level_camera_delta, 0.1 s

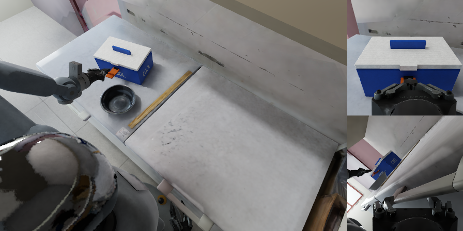R 14 919 51, -25 10 96, 67 74 10, 71. L -342 744 681, 32 50 80, 92 1 -38, 0. Camera 883, 0 88 48, 100 0 0

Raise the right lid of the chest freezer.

R499498502501500500499 L498503498501500499500
